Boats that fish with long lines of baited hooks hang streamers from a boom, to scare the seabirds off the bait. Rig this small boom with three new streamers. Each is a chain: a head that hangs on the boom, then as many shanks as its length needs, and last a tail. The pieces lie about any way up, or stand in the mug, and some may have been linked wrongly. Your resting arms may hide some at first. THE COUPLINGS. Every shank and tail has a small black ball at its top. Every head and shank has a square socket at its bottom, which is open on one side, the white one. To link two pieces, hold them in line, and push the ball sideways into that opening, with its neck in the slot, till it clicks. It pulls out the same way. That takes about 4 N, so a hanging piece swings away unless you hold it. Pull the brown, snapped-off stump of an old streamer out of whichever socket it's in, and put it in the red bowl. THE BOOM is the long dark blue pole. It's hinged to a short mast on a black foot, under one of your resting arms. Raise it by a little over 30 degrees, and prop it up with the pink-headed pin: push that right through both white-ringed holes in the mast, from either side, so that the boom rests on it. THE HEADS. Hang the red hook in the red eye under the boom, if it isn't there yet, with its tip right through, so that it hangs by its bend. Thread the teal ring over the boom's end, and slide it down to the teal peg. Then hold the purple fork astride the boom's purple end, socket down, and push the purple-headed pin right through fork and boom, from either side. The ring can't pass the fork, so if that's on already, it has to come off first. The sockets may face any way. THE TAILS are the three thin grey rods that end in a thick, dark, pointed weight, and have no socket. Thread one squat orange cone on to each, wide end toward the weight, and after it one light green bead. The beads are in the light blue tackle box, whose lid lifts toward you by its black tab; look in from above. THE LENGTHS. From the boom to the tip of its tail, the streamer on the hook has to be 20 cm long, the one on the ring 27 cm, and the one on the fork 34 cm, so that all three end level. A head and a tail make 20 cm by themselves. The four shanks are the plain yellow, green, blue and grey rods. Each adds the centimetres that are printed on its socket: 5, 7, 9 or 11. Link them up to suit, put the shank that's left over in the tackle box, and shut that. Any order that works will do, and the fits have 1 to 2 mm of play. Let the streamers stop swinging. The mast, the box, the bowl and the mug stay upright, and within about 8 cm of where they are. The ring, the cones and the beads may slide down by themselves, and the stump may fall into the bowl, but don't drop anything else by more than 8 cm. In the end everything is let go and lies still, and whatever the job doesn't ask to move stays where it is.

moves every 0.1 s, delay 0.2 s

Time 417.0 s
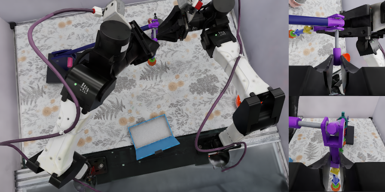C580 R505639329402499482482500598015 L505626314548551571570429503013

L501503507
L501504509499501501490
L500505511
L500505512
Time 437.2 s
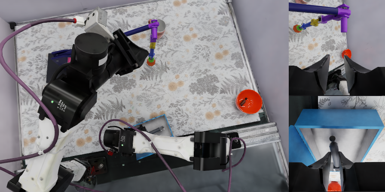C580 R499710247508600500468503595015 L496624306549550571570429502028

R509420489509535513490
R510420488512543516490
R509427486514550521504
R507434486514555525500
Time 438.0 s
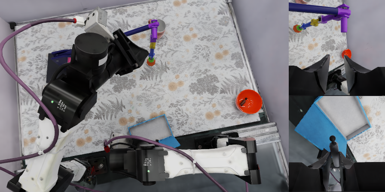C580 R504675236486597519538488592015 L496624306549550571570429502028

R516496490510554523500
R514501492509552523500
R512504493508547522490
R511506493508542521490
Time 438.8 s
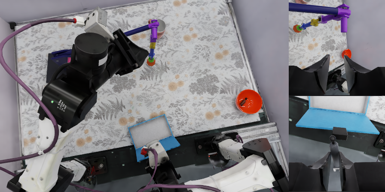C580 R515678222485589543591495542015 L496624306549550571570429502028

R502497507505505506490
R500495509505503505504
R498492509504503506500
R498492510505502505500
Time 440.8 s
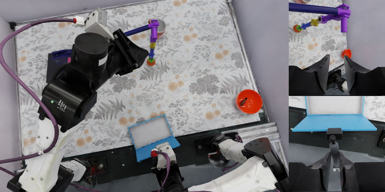C580 R516679222483584551594499533015 L496624306549550571570429502028

R499500499
R495504498498499502504
R490507498498498503500
R487511504498496502500
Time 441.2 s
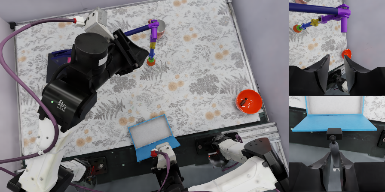C580 R516679222482584551594500533015 L496624306549550571570429502028

R485512510499494501490
R486508522500494499490
R488504531501493498504
R483503539501495498500
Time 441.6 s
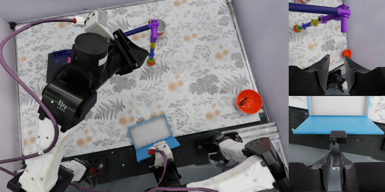C580 R514682224480585550594501535015 L496624306549550571570429502028

R480505543502495497500
R477506544501495498500
R473506543501495501500
R471510543501496502500
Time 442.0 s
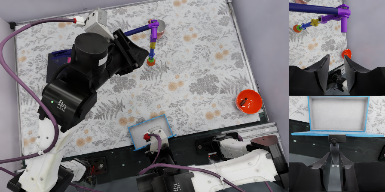C580 R510682236480584550593501536015 L496624306549550571570429502028

R469513542501496503500
R469520540501497504500
R469527539501497504500
R471534536501497503500
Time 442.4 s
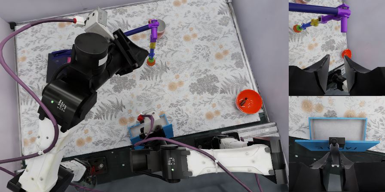C580 R504684251479584551594502535015 L496624306549550571570429502028

R472536533500498504500
R478537527500499503500
R484537522500500502500
R488533516501500501500
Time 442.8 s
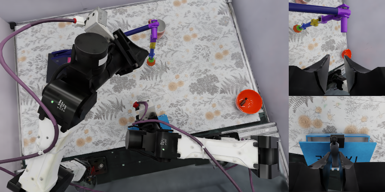C580 R501694261480584550594502534015 L496624306549550571570429502028

R492532510500500500490
R495529505499500498490
R498526503499500498504
R501523501499499497500
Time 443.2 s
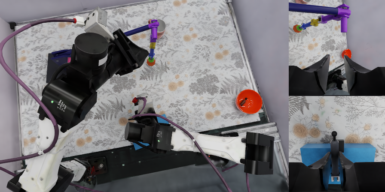C580 R500702265480583551594503533015 L496624306549550571570429502028

R504521500499499496500
R504519500499499496490
R504518499498499496490
R504518499498499496504
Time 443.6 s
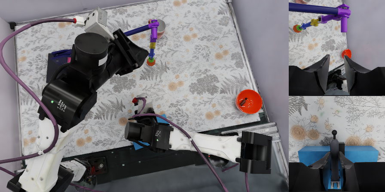C580 R499704265479583552594503533015 L496624306549550571570429502028

R504518499498499495500
R504518499498499495500
R504518499498499495500
R504518499498499495500
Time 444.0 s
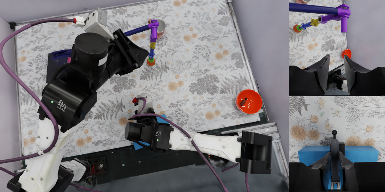C580 R499704265479583552594503533015 L496624306549550571570429502028

R504518499498499495500
R504508500499500497500
R503498500500500499500
R506494499500500497500
R510490499500500496500
R512482499500500495500
R512474499500500496500
R510465499500500499540
R509460499501500502540
R511460499501500504537
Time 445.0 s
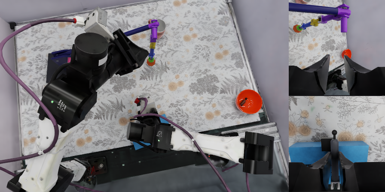C580 R505701264486585551594496533023 L496624306549550571570429502028

R512463498501500504508
R510469499501500504505
R506472499501500504500
R501477500501500505500
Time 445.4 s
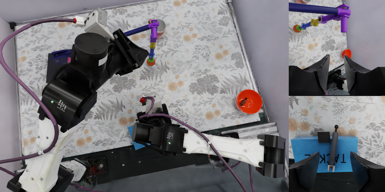C580 R510692263484584552594498533059 L496624306549550571570429502028

R497480501501500505500
R494483501501500505500
R492486501501500504500
R491487501501500504500
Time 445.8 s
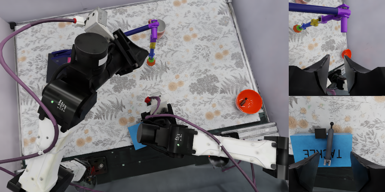C580 R512688263483584552594499533060 L496624306549550571570429502028

R491488502501500504500
R491488502501500504500
R491489502501500504500
R492490502501500504500
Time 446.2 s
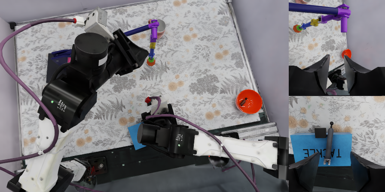C580 R512688263482584552594499533060 L496623306549550571570429502028

R496494501
R498498501
R499499501
R499499501
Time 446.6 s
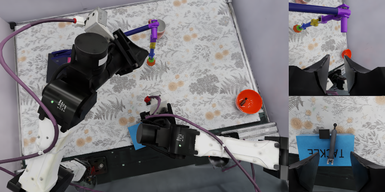C580 R510685263480583552594503533060 L496623306549550571570429502028

R499499501
R499499501
hold
hold
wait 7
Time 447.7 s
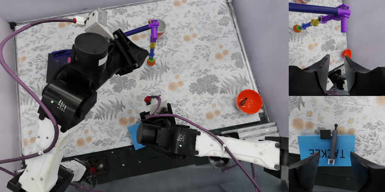C580 R510685263479583552594503533060 L496623306549550571570429502028

R502504496495500498481
R503508491491500497481
R504515481480501494486
R505522472469501490500
R504528470461502487500
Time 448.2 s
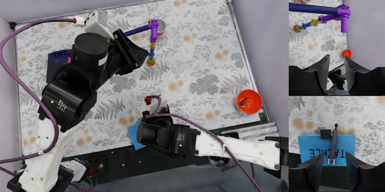C580 R510686263479584549594504533041 L496623306549550571570429502028

R504532469457503485500
R504531476461505485500
R502526482466506487500
R502520489476505490500
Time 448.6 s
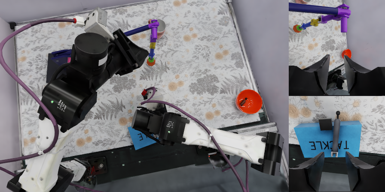C580 R509693259490597521597505525041 L496623306549550571570429502028

R503516494483504492500
R504510493488502494500
R504506492491500495500
R505504491492499495500
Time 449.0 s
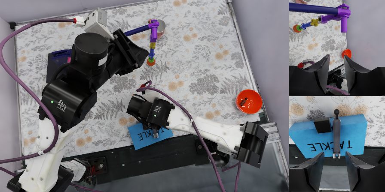C580 R508698260496600507598502519041 L496623306549550571570429502028

R505503491492499496500
R506504491493499495500
R506505492493499495500
R506504493494500496500
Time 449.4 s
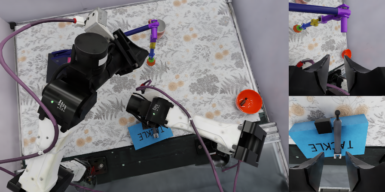C580 R508698259497600506598502519041 L496623306549550571570429502028

R505502495496500497500
R503500497
hold
hold
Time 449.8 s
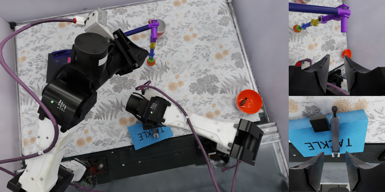C580 R510700257500600500598499519041 L496623306549550571570429502028

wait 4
R497502501500500501500
R496503502501500502500
R493508503501500503500
R491512504502499504500
R492518503502499504500
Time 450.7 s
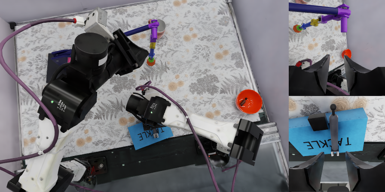C580 R509700257500600500598500519041 L496623306549550571570429502028

R495523502
R501526500500500500500
R504526499499500498500
R506523498
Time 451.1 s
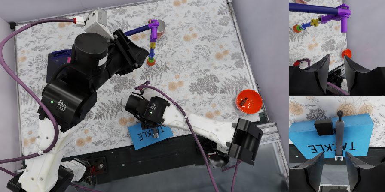C580 R507703258497600501598503519041 L496623306549550571570429502028

R507521497499500497500
R507516497
R505512498
R505510498
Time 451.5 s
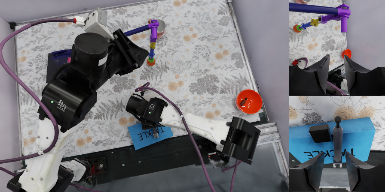C580 R508707258499600501598501519041 L496623306549550571570429502028

R505509498
R505509498
R505509498
R504508498
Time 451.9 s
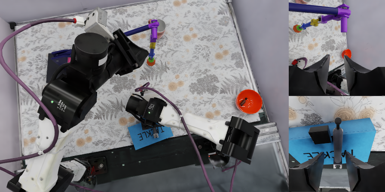C580 R508707258499600501598501519041 L496623306549550571570429502028

R502505499
R500502500
hold
hold
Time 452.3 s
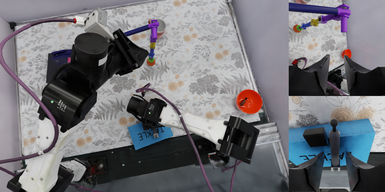C580 R509709258500600500598500519041 L496623306549550571570429502028

hold
hold
R501500499500500500460
R501500500500500500460
R501500499500500500473
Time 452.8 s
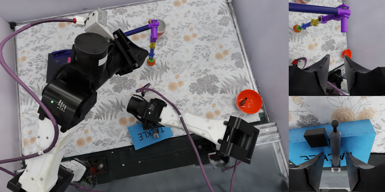C580 R509709258500600500598500519027 L496623306549550571570429502028

R500500500500500500486
R500499500500500500486
R500500500500500500486
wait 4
R502498499 L500505498499500501522
R503496499499500498490 L499510496497499502522
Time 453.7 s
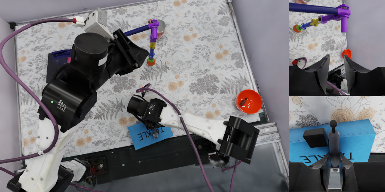C580 R509710258500600500598500519014 L496623306549550571570429502028

R508490498 L498524489492499505516
R513484496499501496490 L498538483488498508500
R521479496499502497490 L499557474481498512500
R528474497499503499490 L499569468477497515500
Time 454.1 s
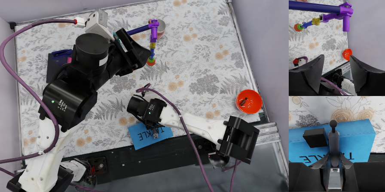C580 R510709257501600500598499519014 L495627305548554569572431505050

R537477500502505504490 L502580462474497516500
R548485502503507506490 L502586458472497517500
R559500500502507505490 L502589456471497518500
R560511501503506505490 L502587455471497518500
